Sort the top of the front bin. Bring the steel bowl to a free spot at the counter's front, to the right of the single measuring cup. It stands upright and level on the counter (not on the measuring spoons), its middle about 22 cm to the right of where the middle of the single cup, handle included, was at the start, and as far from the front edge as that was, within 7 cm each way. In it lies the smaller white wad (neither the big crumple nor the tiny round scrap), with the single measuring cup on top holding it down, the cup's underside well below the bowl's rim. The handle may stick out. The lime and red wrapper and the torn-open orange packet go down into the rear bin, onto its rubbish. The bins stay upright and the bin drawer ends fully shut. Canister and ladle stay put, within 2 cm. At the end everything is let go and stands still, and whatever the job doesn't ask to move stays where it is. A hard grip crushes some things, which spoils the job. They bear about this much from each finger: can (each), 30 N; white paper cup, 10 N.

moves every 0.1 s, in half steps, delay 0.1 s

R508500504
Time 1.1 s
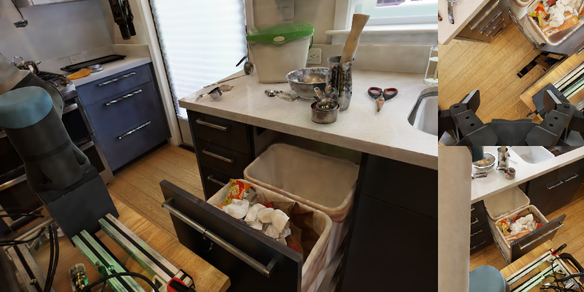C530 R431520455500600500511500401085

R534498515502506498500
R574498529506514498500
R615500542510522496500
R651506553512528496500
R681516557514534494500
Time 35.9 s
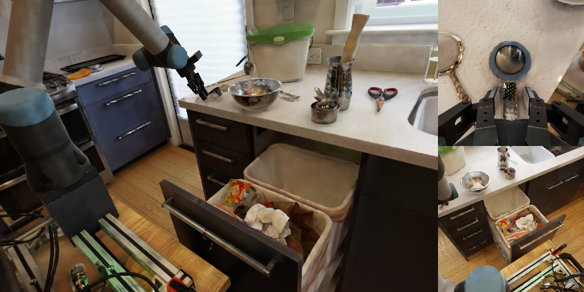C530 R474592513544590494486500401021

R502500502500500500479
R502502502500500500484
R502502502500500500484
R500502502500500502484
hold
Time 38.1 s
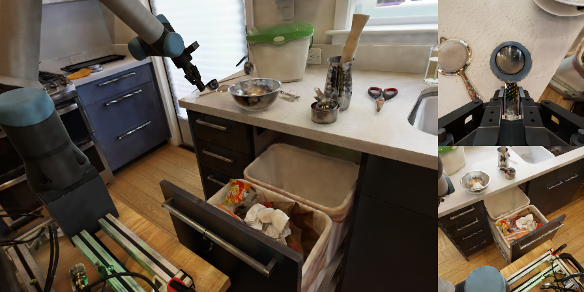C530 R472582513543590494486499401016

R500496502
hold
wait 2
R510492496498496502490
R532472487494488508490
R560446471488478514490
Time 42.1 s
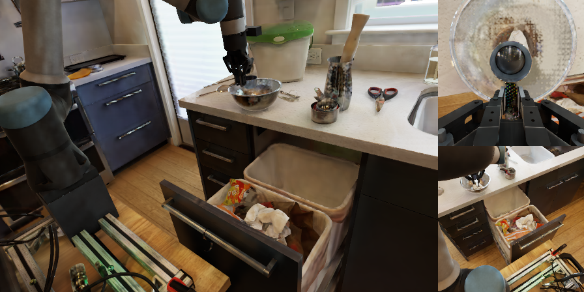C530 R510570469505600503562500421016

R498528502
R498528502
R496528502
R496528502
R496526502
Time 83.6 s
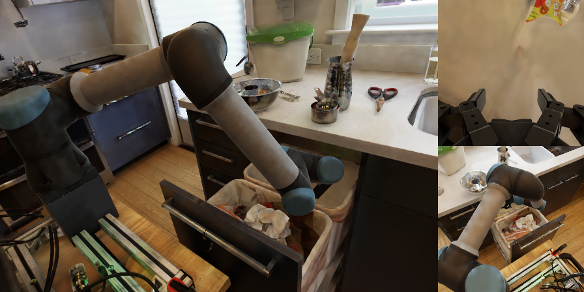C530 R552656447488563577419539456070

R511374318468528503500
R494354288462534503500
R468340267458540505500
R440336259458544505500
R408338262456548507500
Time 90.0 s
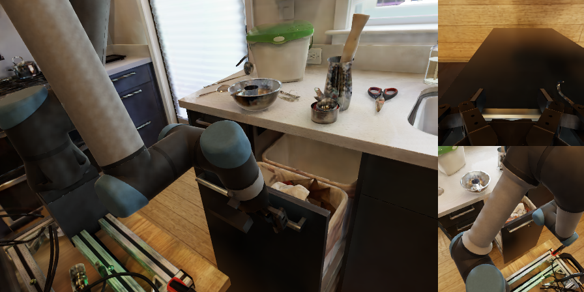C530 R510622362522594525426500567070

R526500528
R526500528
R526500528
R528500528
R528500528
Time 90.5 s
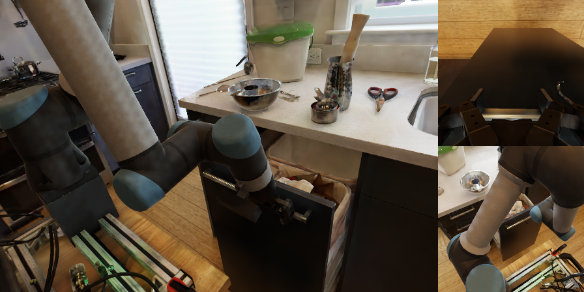C530 R515622367522594525426500567070

R526500528
R526500528
R526500528
R526500528
R526500528
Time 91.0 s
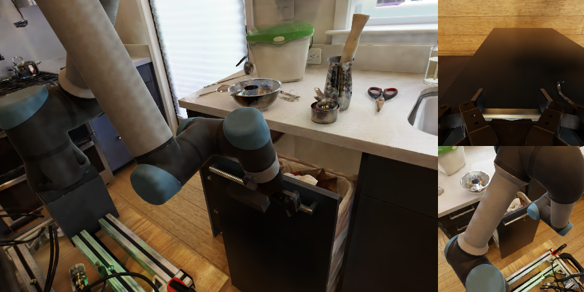C530 R520622373522594525426500567070

R526500528
R525500530
R526500528
R526500528
R525500530
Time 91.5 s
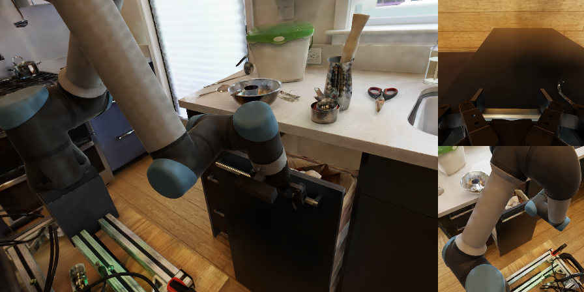C530 R525622378522594525426500567070

R525500530
R525500530
R526500528
R525500530
R526500528
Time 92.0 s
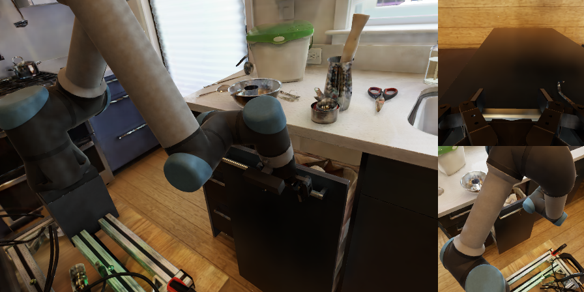C530 R530622383522594525426500567070

R525500530
R523500530
R525500530
R524500528
R525500530
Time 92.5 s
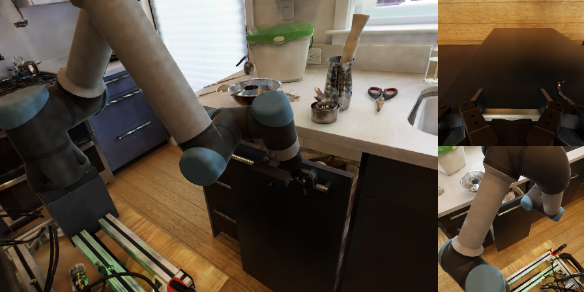C530 R535622389522594525426500567070

R523500530
R525500530
R525500530
R525500530
R525500530
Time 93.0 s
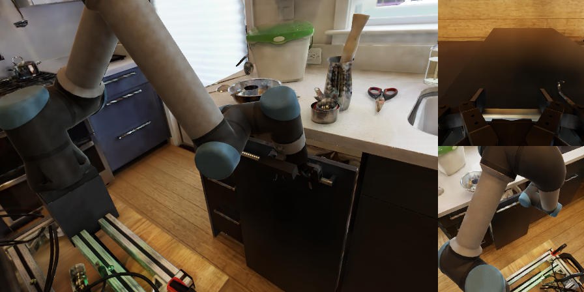C530 R540622395522594525426500567070

R523500530
R523500530
R523500530
R525500530
R525498532
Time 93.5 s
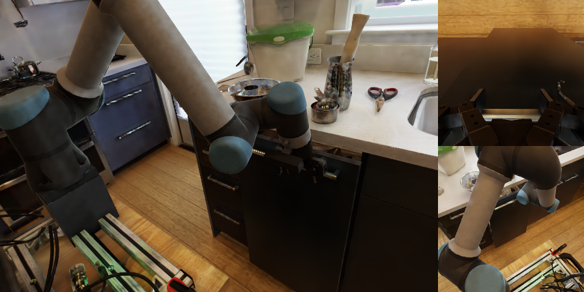C530 R544622399522594525426500567070

R527498532
R527498532
R527498532
R525498530
R524498528
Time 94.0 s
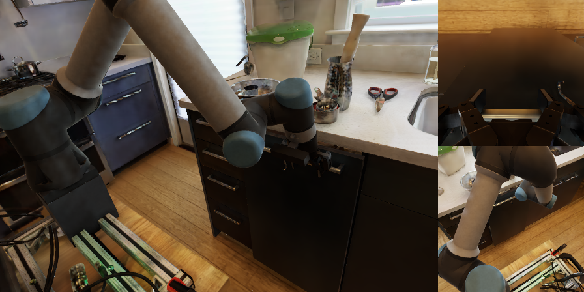C530 R550622405522594525426500567070

R520498526
R518498522
R516500520
R514500518
R512500516
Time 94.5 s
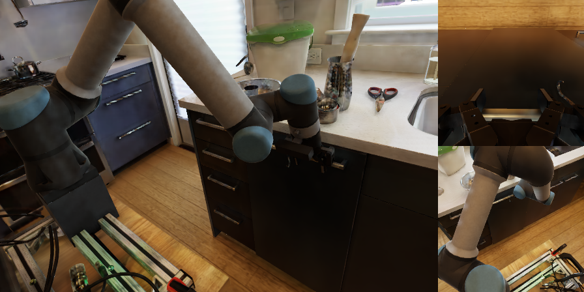C530 R553621409522594525426500567070

R510500514
R510502512
R510502512
R510502512
R508500512
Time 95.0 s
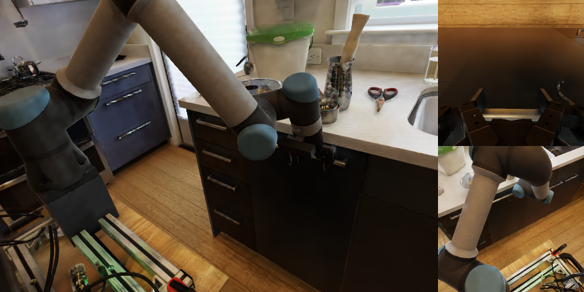C530 R555621411523594525426500567070

R506500508
R504500506
R504500506
R504500506
R496500498
R488500490
R482496482
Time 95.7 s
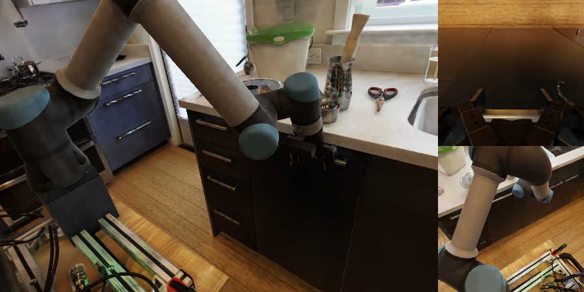C530 R554622411522594525426500567070

R482490480
R484482480
R486478482
R488474484
R490470486
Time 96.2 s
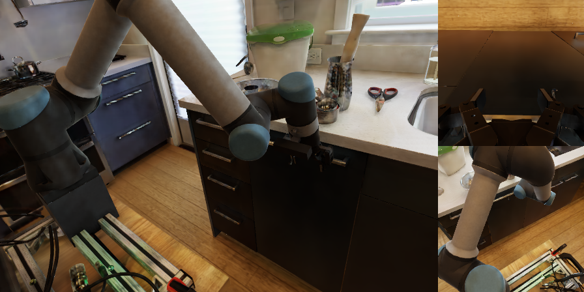C530 R551619407522594525426500567070

R490468488
R490468488
R490468488
R492468490
R492468490
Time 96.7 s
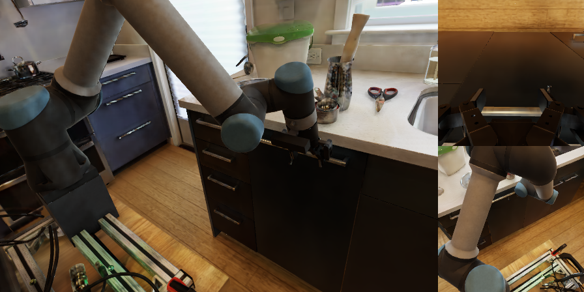C530 R549612405522594525426500567070

R490468490
R494478492
R496490496
hold
hold
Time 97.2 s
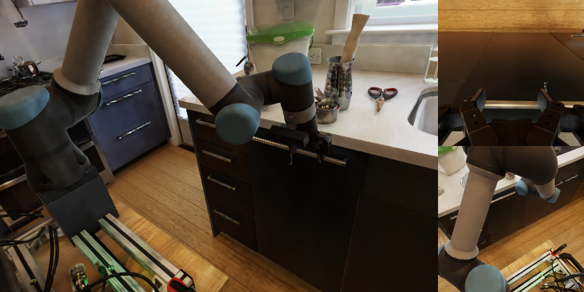C530 R548608404522594525426500567070

hold
hold
hold
hold
hold
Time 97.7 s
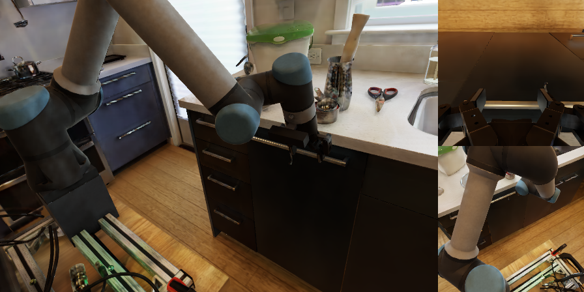C530 R548608403522594525426500567070

hold
hold
hold
hold
hold
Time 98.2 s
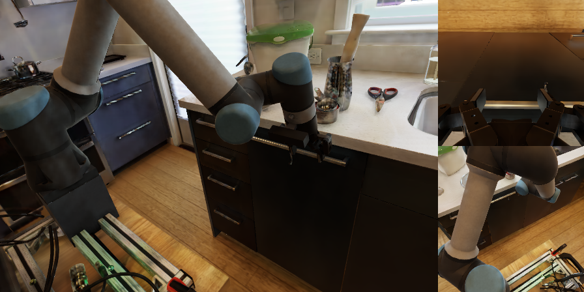C530 R548608403522594525426500567070

done
